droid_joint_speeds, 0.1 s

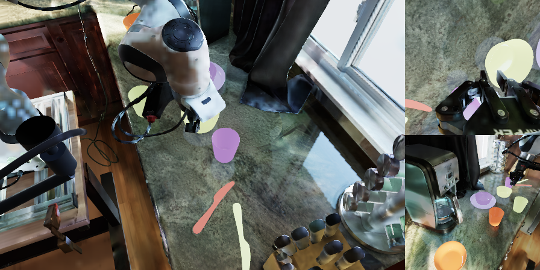R joints -5 4 -23 -131 22 134 -15, 483 -201 86, 12 22 -97, 47 85 25, 26. Camera 337 -672 679, 20 57 -80, 94 -34 -1

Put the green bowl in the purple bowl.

[0.02, 0.10, 0.02, -0.02, 0.09, 0.10, -0.05, 0.71]
